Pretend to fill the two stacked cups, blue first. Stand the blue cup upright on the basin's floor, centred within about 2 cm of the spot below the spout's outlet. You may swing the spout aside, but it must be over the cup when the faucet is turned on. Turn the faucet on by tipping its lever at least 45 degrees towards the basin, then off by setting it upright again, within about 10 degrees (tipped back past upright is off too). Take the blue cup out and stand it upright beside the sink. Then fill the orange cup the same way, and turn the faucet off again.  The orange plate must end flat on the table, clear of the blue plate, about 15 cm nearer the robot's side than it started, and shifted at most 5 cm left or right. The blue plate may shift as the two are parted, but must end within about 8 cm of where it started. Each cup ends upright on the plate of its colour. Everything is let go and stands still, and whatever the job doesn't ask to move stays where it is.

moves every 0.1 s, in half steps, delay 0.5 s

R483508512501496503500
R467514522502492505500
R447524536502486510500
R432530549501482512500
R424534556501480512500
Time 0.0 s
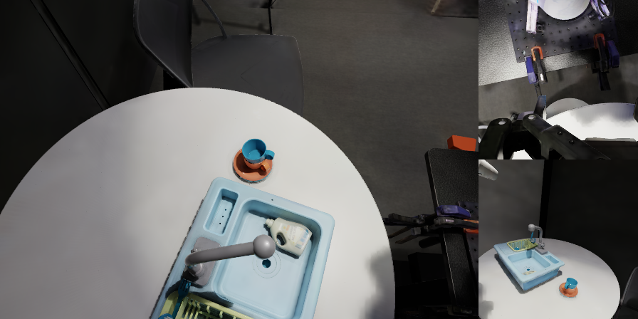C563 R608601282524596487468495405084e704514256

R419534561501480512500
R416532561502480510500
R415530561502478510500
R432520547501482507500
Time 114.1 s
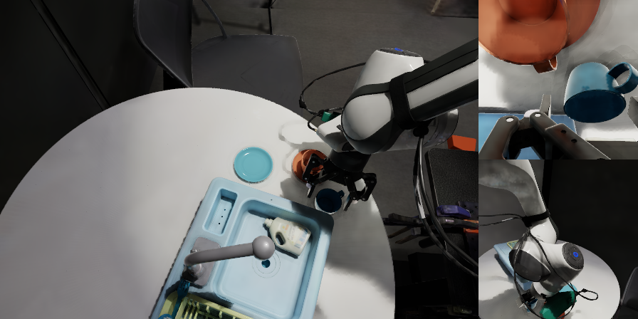C563 R551673307482588455593500463076e621523294

R503500499500500500460
R503500499500500500460
R503500499500500500460
R503500499500500500460
R503500499500500500460
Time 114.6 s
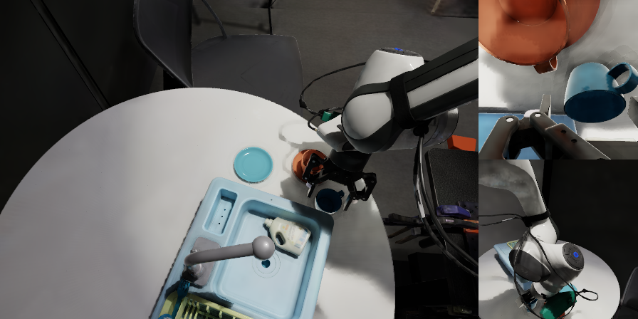C563 R551673307482587455593500463075e621523294

R503500499500500500460
hold
hold
hold
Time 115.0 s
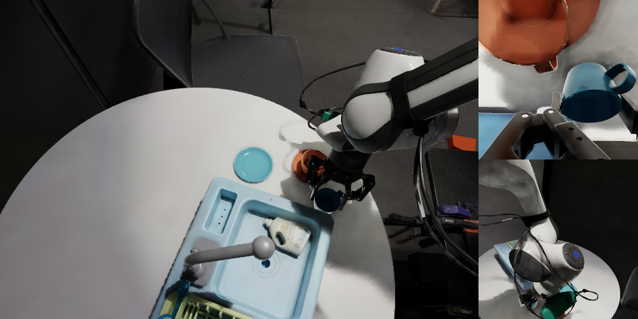C563 R551673307482587455593500463058e621523294

hold
R500480500
R499458502
R469434518500506500490
R442412536500512500490
R423420549499516497490
R414438558498516495490
R413462560498516495490
R434482548496512494490
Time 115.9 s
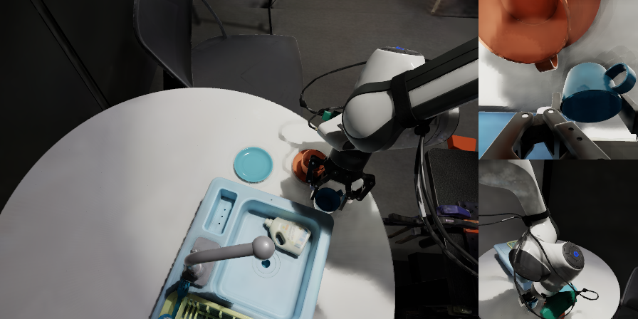C563 R550671308481587455593501463058e622522293

R431500546497512492490
R426508551497514492490
R415510556497514492490
R428510547499512493490
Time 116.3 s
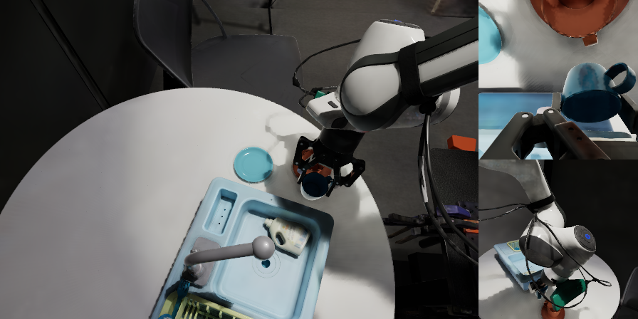C563 R540660313476587457590504457058e624521292

R424510550499512493490
R420512550500512491490
R411512554500514491490
R424512545500510491490
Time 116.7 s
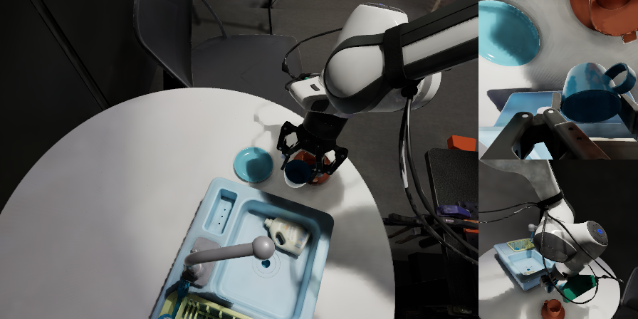C563 R531658320473587459587504451058e621523294

R435532537500508491490
R447548532500506491490
R455556529500506491490
R461556525500504491490
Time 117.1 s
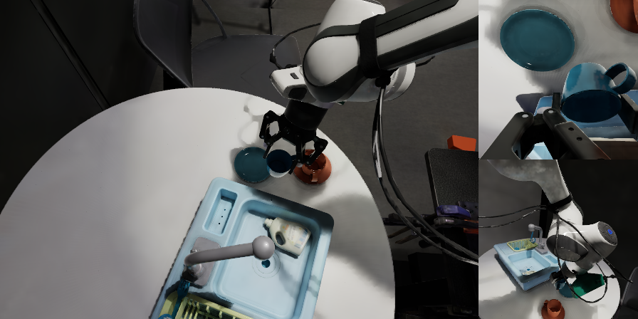C563 R521658326470587460583504445058e617528298

R467544522502504492490
R474538516502502492490
R480532513504502493490
R485530508504502493490
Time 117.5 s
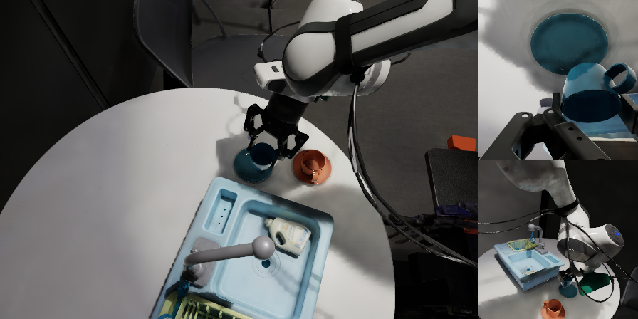C563 R513661331468586461581503441058e612535301

R488528507504502493490
R488528507504502493490
R485530508505500494490
R485530508505500494490
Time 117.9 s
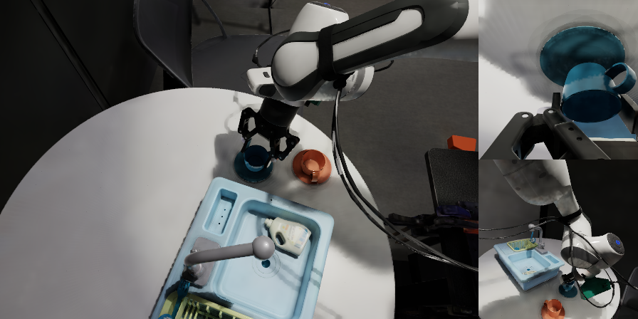C563 R510667333468586460580502440058e609540303

R485524508505500494490
R488520507504500495490
R487514509504500495490
R488510507504500495490
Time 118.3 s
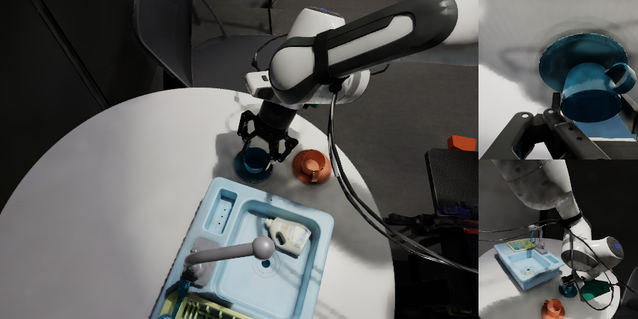C563 R510669333469586460580501440058e608542304

R488510507504500495490
R488510507504500495490
R490510506504500495490
R493510505504502495490
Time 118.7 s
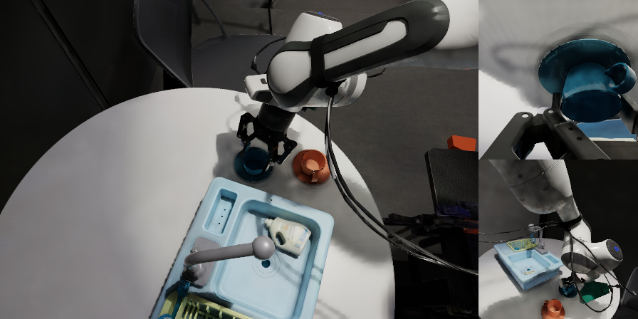C563 R510672333469586460580501440058e607544304

R498508504
R501508503
R504508502
R505508503
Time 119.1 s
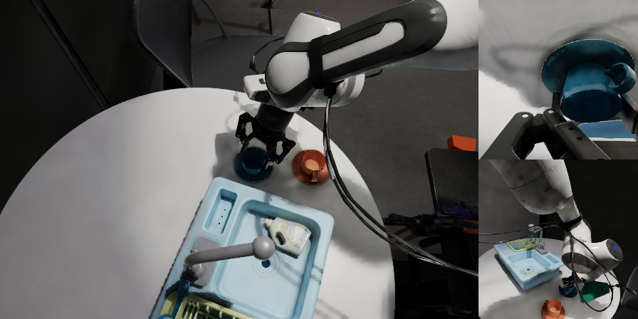C563 R509672333469586460580501440058e607544304

R505508503
R506508501
R506508501
R505508503
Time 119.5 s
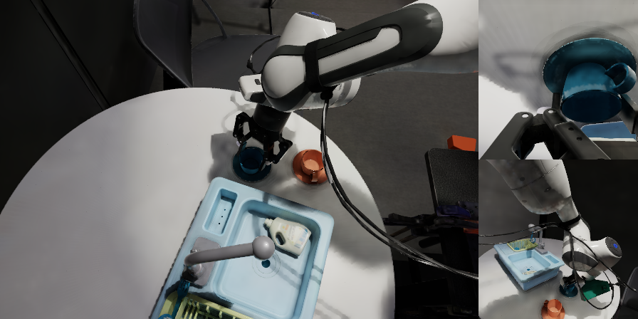C563 R507672334470587462580501439058e606545303

R506508501
R506506501
R506506501500500500519
R506506501500500500519
R506506501500500500519
R503502499500500500512
R497488496
R495478497
R493478496
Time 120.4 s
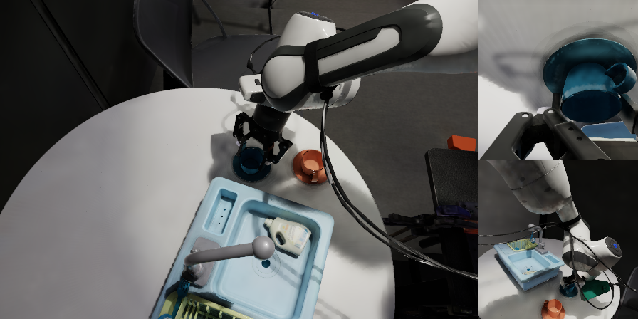C563 R508672334470587462579501439061e606545303

R495480496
R499486493
R502492492
R504498491
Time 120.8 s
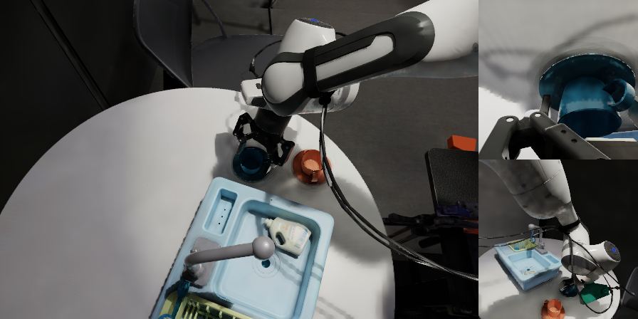C563 R509675334471588462579500439076e605546304

R506500492
R507502495
R512484503
R516464512
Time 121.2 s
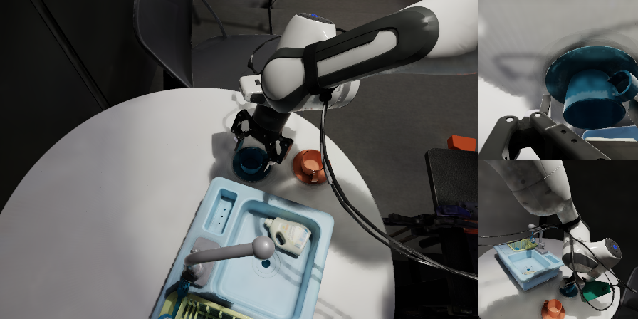C563 R507673335470588463579501439076e605546303

R525426526
R532392538
R535366537498500499506
R533354532499502497506
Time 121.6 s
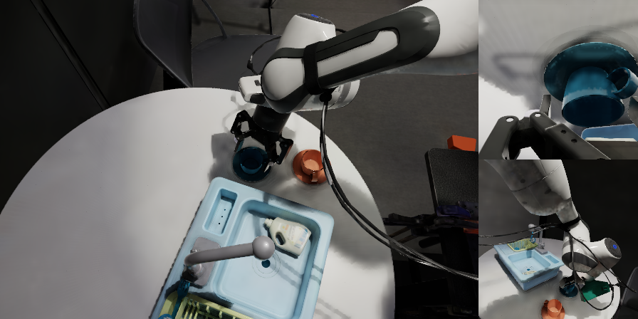C563 R508673334470588462579501439076e606545303

R528372520499502497507
R522398513
R517442506
R513478504
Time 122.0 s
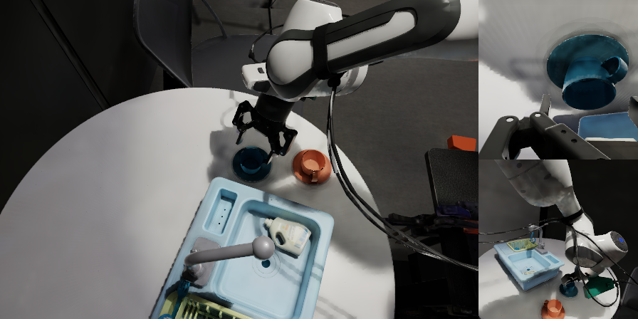C563 R509664337470587462580501440077e609541303

R510500503
R509508504
R504506506
R499500506
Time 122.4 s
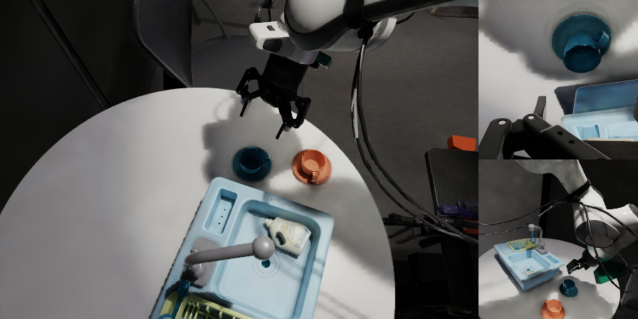C563 R512644340470587461581502441084e615532300

R496498507
R496498505
R494498504
R494498504
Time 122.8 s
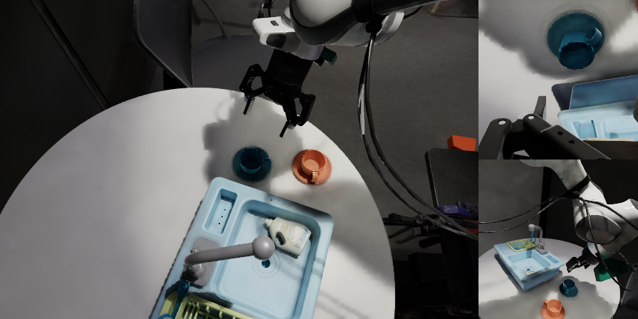C563 R514643340471587461580500440084e616530300

R494498504
R494498504
R495498502
hold
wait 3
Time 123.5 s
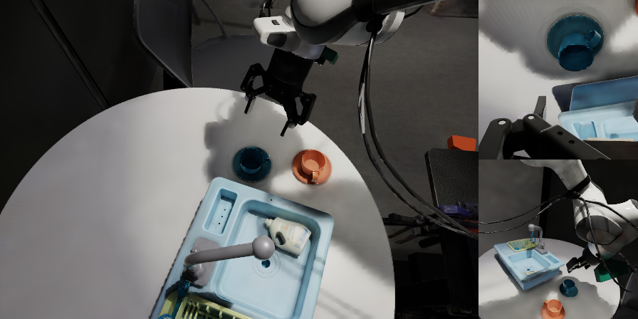C563 R514643340471588461580500440084e617530300

hold
hold
hold
hold
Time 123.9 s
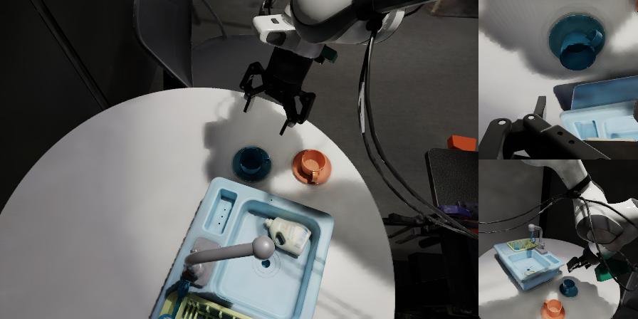C563 R513642341471588462580500440084e617530300

hold
hold
hold
hold
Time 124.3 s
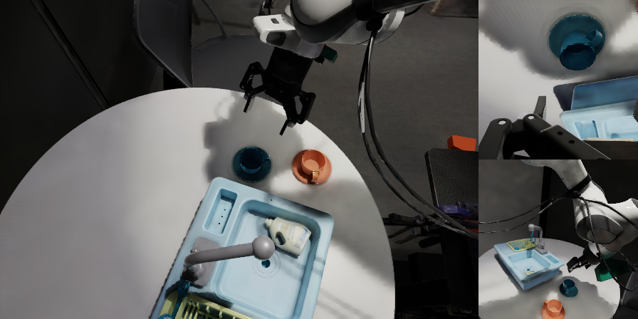C563 R513642341471588462580500440084e616530300

hold
hold
hold
hold
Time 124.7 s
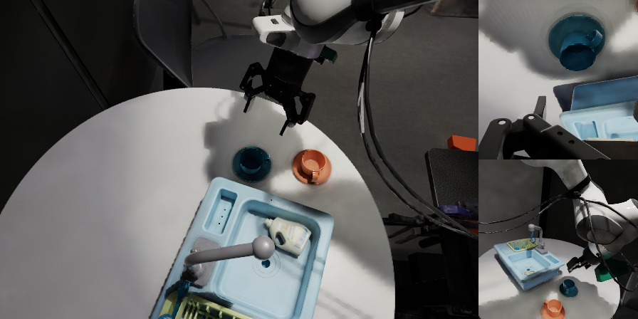C563 R513642341471588462580500440084e616530300

hold
hold
hold
hold
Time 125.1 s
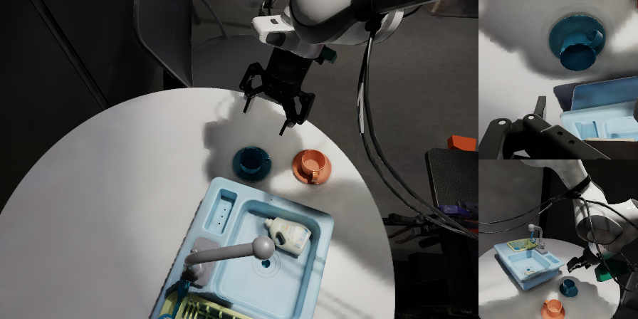C563 R513642341471588462580500440084e616530300

done
